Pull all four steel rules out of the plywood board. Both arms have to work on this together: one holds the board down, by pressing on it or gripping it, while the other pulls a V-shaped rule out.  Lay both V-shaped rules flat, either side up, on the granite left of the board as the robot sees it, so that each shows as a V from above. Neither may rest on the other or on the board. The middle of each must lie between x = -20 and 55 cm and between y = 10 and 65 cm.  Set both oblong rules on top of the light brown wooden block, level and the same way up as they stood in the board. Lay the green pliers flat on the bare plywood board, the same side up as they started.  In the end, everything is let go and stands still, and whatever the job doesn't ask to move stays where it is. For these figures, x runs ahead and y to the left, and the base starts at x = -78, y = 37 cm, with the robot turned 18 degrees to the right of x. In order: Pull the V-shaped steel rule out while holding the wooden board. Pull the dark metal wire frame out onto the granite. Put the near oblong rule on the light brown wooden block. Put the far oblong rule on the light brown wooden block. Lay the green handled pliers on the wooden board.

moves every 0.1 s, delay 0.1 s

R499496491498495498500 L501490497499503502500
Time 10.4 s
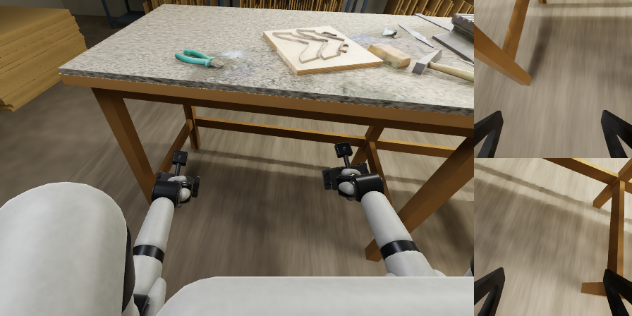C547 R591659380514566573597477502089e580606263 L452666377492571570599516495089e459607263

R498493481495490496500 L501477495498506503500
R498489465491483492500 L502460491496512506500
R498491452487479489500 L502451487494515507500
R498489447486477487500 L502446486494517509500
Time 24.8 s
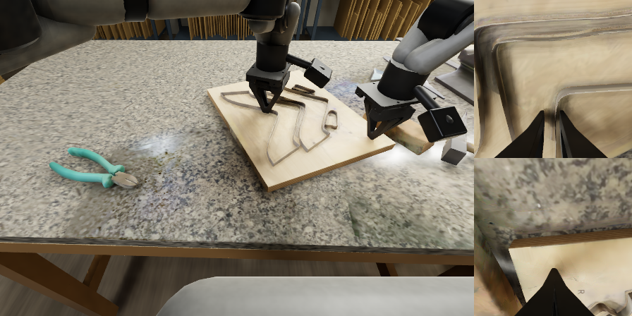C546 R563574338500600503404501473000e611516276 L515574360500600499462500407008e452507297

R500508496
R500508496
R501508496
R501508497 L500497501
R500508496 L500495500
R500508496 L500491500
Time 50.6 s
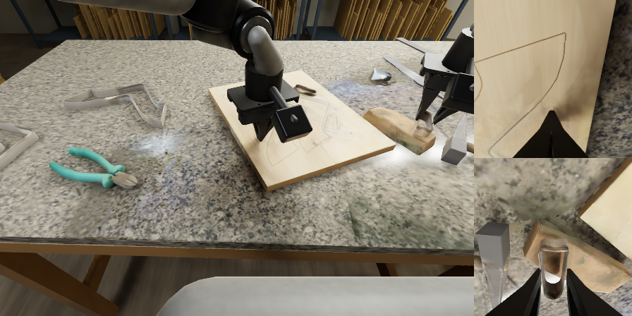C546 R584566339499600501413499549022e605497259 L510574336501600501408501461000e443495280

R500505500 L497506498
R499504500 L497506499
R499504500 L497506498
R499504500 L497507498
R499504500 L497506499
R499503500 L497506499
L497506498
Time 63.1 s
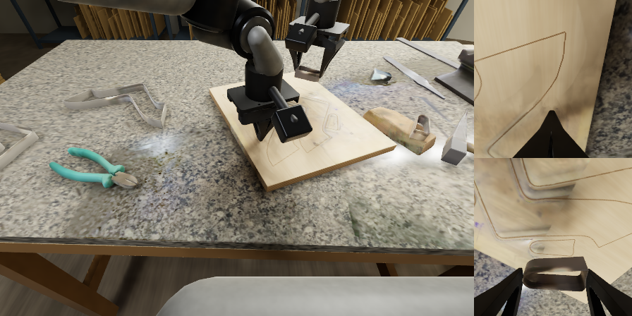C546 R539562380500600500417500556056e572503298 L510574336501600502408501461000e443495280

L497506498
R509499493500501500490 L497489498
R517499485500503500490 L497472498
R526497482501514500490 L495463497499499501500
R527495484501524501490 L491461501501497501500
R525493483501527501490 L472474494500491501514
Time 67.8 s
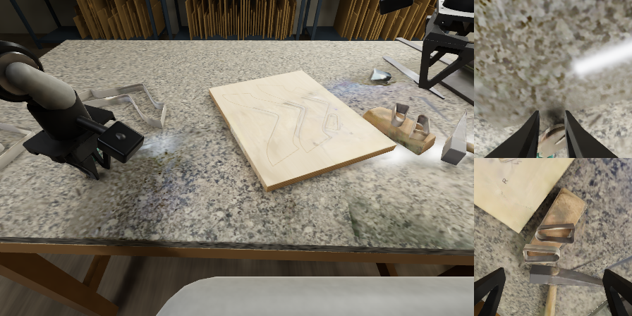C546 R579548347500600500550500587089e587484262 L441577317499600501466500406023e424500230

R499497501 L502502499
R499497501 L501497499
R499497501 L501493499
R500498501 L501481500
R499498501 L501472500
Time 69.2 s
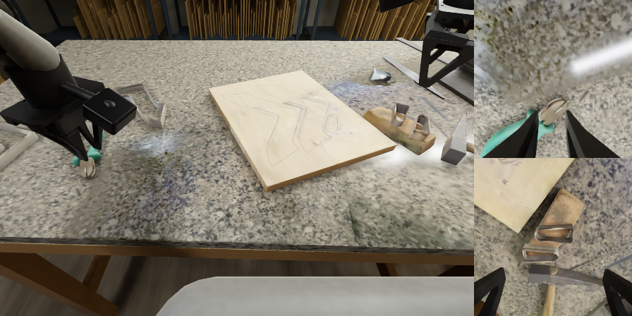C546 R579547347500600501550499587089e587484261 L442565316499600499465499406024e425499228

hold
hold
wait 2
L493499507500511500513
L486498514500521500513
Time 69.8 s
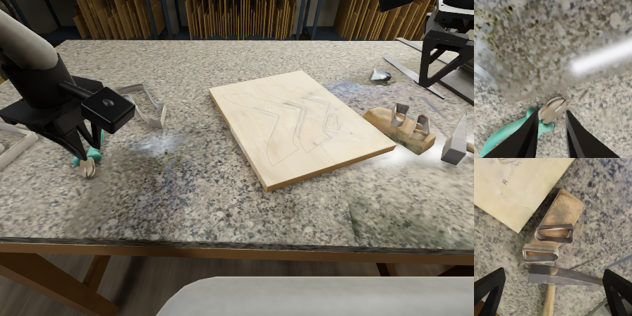C546 R579547347500600501550499587089e587484261 L442564316500600500463500407026e425499228

L482500518500524500519
L485504517499525500513
L485502519500525500519
L485502519500524500513
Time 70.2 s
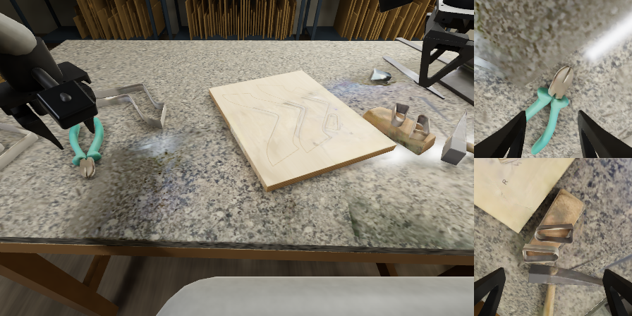C546 R579547347500600501550499587089e587484261 L434562322499600500434500425049e424498237

L486503519500524499519
L486503519499525499513
L493504511499515500508
L501506504499505500500
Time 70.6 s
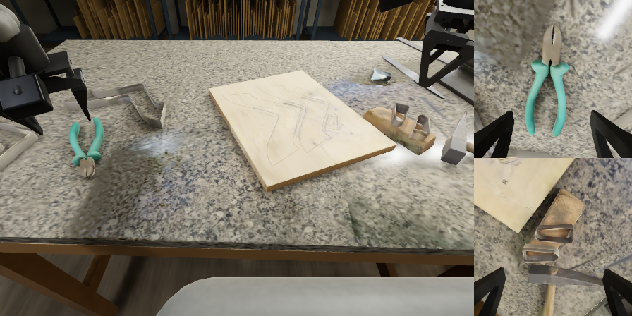C546 R579547347500600501550499587089e587484261 L427561329500600501414500450069e424498248

L504505500
L503503501
L503502501
L503502501
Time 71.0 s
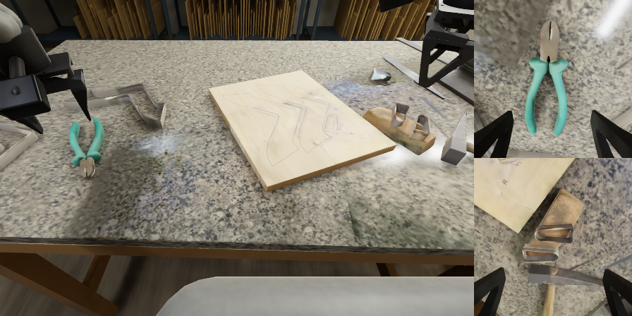C546 R579547347500600501550499587089e587484261 L427561330500600501413500451070e424498250

L502502500
L501502499
L501502499
hold
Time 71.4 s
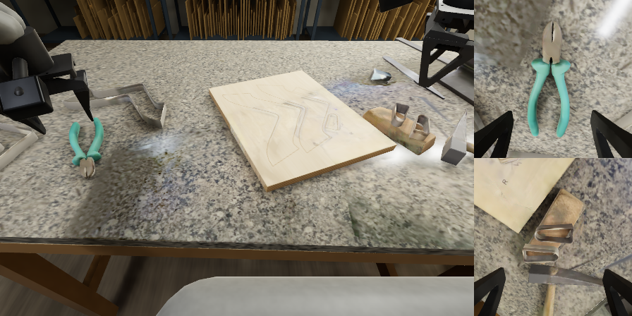C546 R579547347500600501549499587089e587484261 L428562330500600501412500452070e424498251

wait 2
L501514499500502500496
L503528498500504500500
L503533496499504499494
L501530496
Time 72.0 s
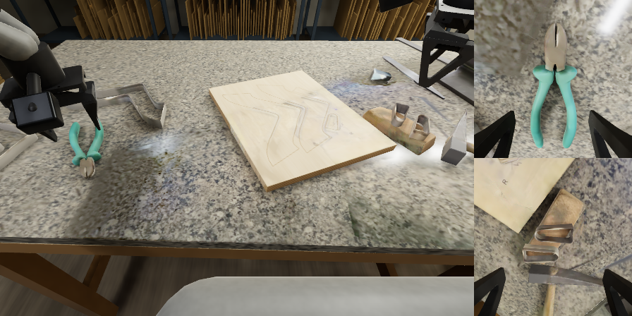C546 R579547347500600501549499587089e587484261 L429568330500600501410500456065e424499252

L499521498
L499517498
L498510498
L498506498
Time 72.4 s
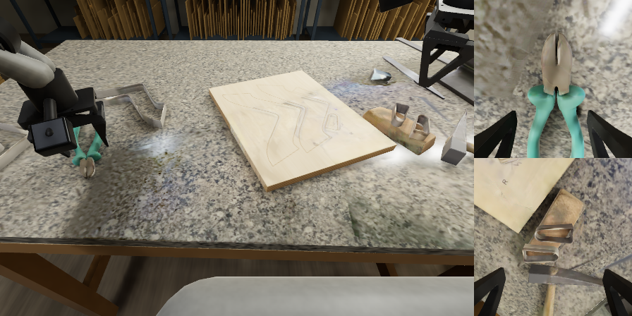C546 R579547347500600501549499587089e587484261 L430577330500600501410501457063e423501253

L498503499499500500463
L499501499500500500463
L499501499500500500476
L498500499500500500486
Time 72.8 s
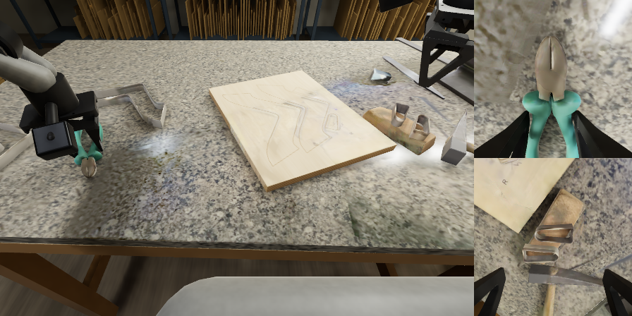C546 R579547347500600501549499587089e587484261 L430577329500600501410500457040e422501253

L499500500500500500486
L499500500500500500486
L499496500
L499493499
L499482500
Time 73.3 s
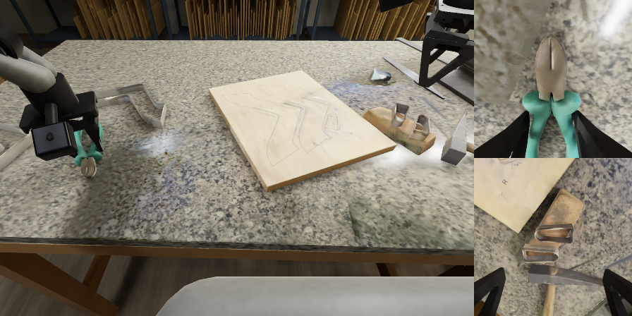C546 R579547347500600501549499587089e587484261 L430577329501600500409501457040e422501253

L499472501
L499465503
L500463504
L500475504
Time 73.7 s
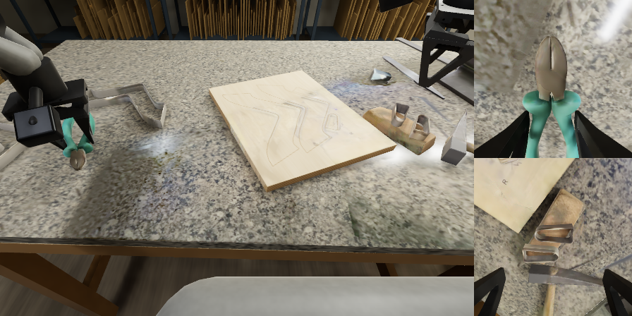C546 R579547347500600501549499587089e587484261 L429569328501600498410500456040e423500252

L501487504
L501495503
L501496502
L501496502
L501495502
L501496502
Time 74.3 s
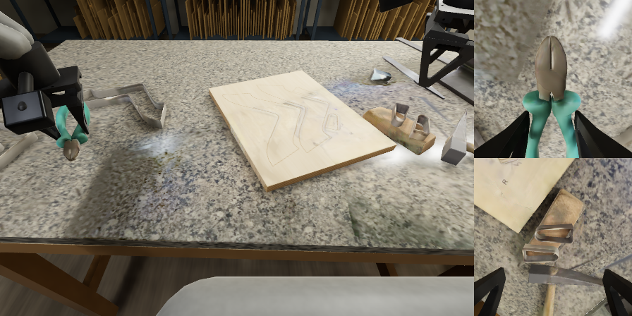C546 R579547347500600501549499587089e587484261 L429566328501600499410500457040e424499251

L501496502
L500498501
hold
hold
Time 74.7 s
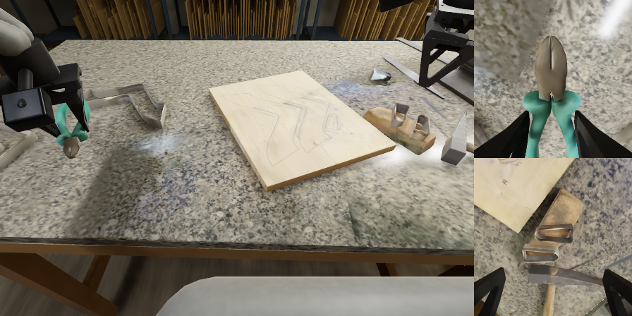C546 R579547347500600501549499587089e587484261 L429565329501600499410500457040e424499251

hold
L514500506
L528500510
L550501516
L562502519
L567503521
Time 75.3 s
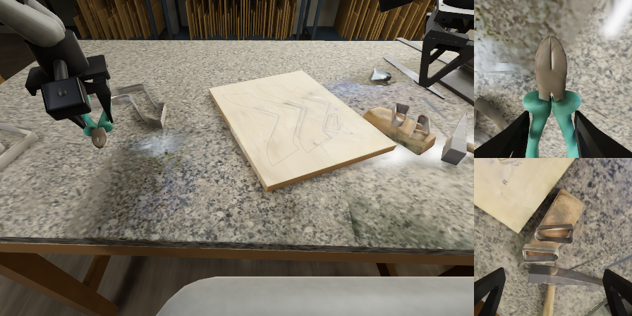C546 R579547347500600501549499587089e587484261 L442564334501600501410501456040e426497255

L567503521
L565503520
L567501521
L567501521
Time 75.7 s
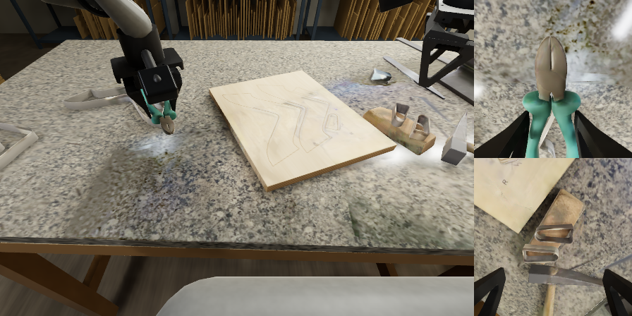C546 R579547347500600501549499587089e587484261 L467564344501600500410501456040e432496267

L567503520e523507540
L565504521e526510541
L564506521
L558512518
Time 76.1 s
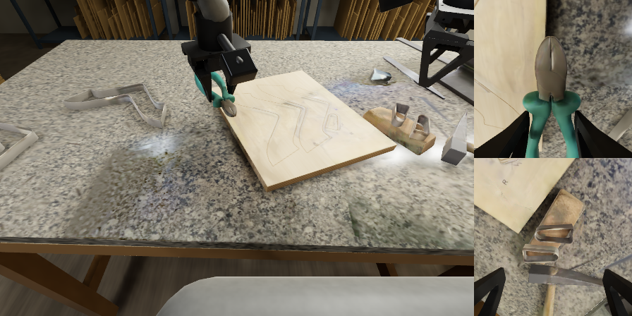C546 R579547347500600501549499587089e587484261 L493562353500600502410501457040e442497281

L555513515498501501490
L532523508
L514531503
L500527501
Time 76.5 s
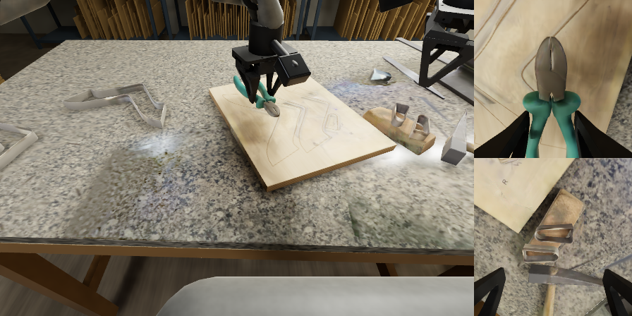C546 R579547347500600501550499587089e587484261 L512568358500600500409500458040e452501293

L497521500
L498511500
L499505501
L499505500
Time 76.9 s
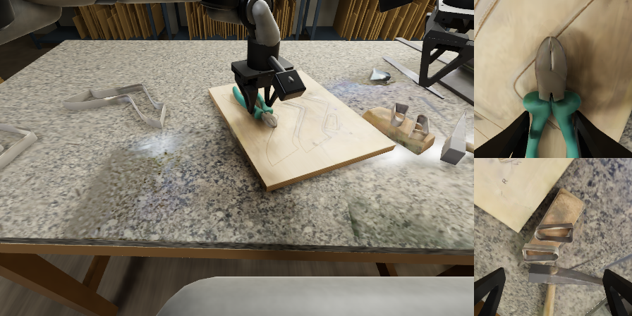C546 R579547347500600501549499587089e587484261 L510573359499600499410499457040e452503294

L499505500
L499505500
L499505500
L500503500
L500502500
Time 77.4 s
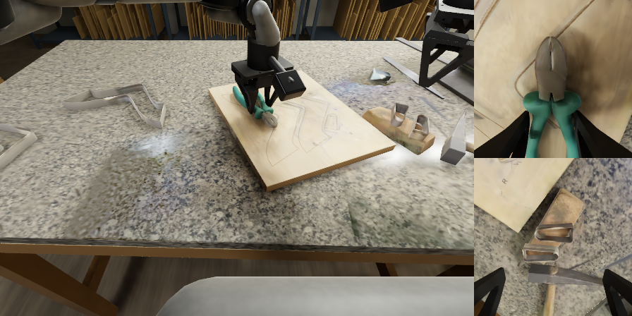C546 R579547347500600501549499587089e587484261 L511573359500600499410499457040e452503294

L499502500
L500502499500500500523
L499501499500499500523
L499501499500500500519
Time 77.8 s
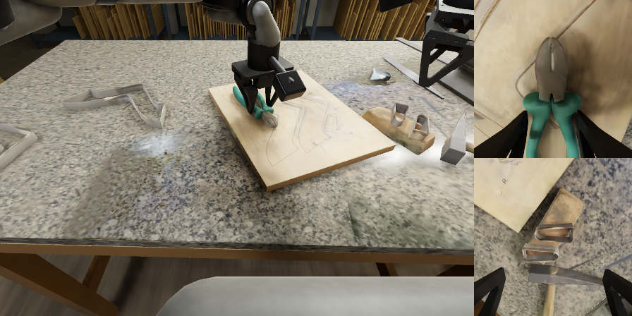C546 R579547347500600501549499587089e587484261 L511574359500600500410500457051e452503294

hold
hold
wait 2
L500486500
L500472500
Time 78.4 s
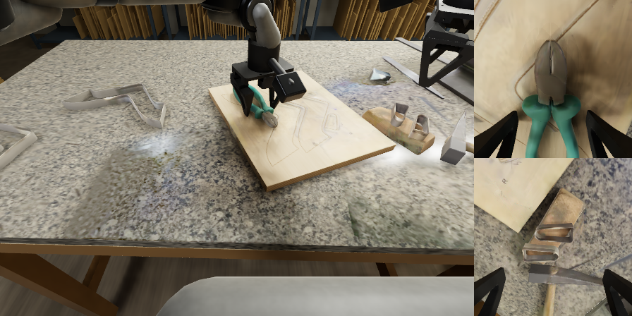C546 R579547347500600501549499587089e587484261 L511574359500600499410499457061e452503294

L500458501500499500516
L499451502501499500516
L498452501500499501523
L498453501500500501515
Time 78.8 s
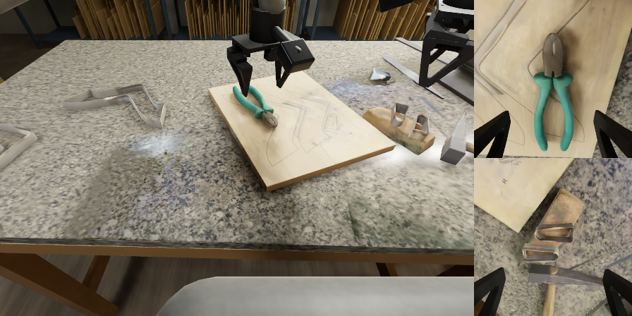C546 R579547347500600501549499587089e587484261 L511559358500600499410500457078e453499291

L499470501501500500509
L500488500e506492496
Le505495498
hold
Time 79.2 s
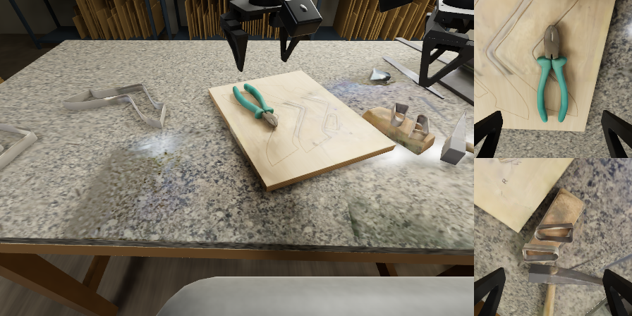C546 R579547347500600501549499587089e587484261 L510549359500600500410500457089e454495289

L503500499
L503500499
L502500500
hold
hold
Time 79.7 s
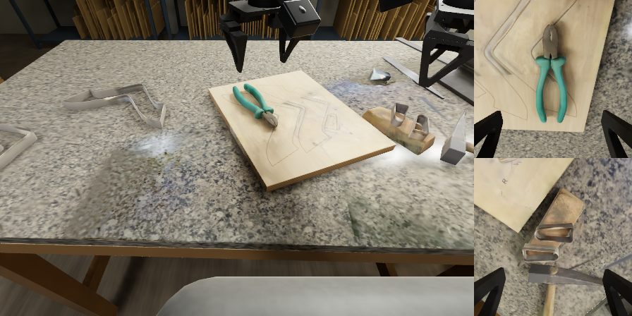C546 R579547347500600501549499587089e587484261 L510549359500600500410500457089e454495289

hold
hold
hold
hold
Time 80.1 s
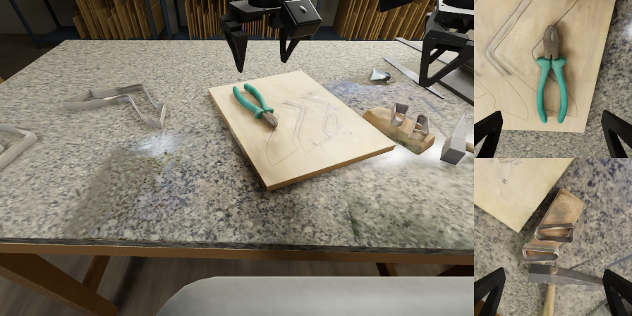C546 R579547347500600501549499587089e587484261 L511549359500600500410500457089e454495289

hold
hold
hold
hold
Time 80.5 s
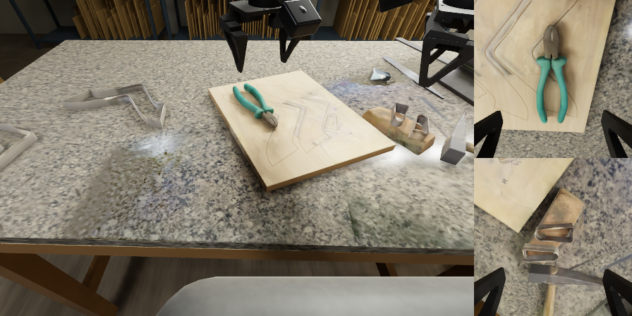C546 R579547347500600501549499587089e587484261 L511549359500600500410500457089e454495289

hold
hold
hold
hold
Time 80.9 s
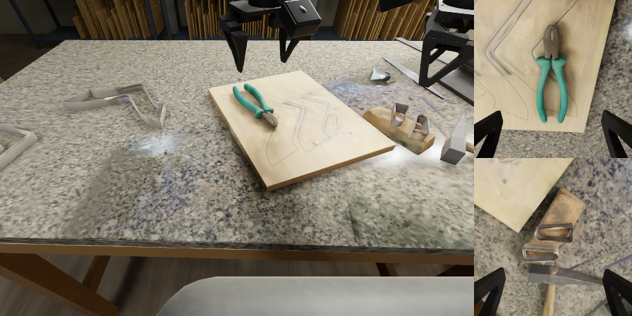C546 R579547347500600501549499587089e587484261 L511549359500600500410500457089e454495289

done
